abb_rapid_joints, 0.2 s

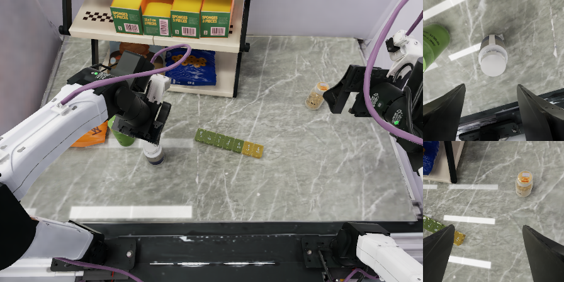R joints -4 56 53 -25 -13 6, 317 -284 262, 88 17 -45, 9 -98 -18, 87. L joints -24 86 68 -55 0 -3, 273 187 141, 28 -13 -95, -37 -93 2, 66. Camera -52 32 755, 45 -2 -89, -1 -100 2
T_ROB_R: MoveAbsJ [-4.0,56.4,52.6,-25.3,-12.6,6.4], vmax, fine, tool0;
T_ROB_R: g_MoveTo 86.6;
T_ROB_L: MoveAbsJ [-24.4,86.2,68.5,-55.0,-0.4,-2.6], vmax, fine, tool0;
T_ROB_L: g_MoveTo 66.2;

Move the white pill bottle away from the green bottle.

T_ROB_L: MoveAbsJ [-25.6,90.8,73.0,-60.1,-1.0,-1.2], vmax, fine, tool0;
T_ROB_L: g_MoveTo 65.6;
